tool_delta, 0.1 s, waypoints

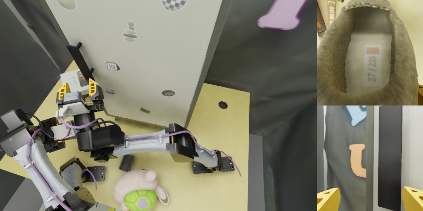R -237 410 311, -20 -42 89, 98 -3 21, 62. L -414 675 261, -4 89 46, 30 45 -84, 73. Camera 889, 0 86 50, 100 0 0

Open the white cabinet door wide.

R492515520495500500501 L500500500500500501459
